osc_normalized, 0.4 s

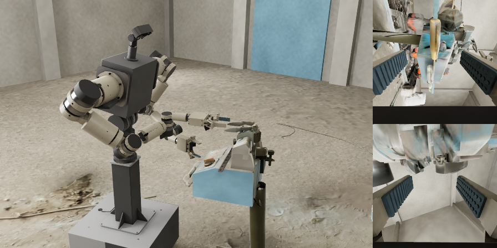R 566 -79 1025, 100 1 0, -1 100 8, 63. L 364 129 760, 87 -49 2, 0 5 100, 74. Camera 983 -1730 1634, -33 88 -34, 94 35 0

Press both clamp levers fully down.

[-0.469, -0.040, 0.067, 0.011, -0.002, -0.004, -0.96, 0.000, 0.000, 0.000, 0.000, 0.000, 0.000, -1.00]
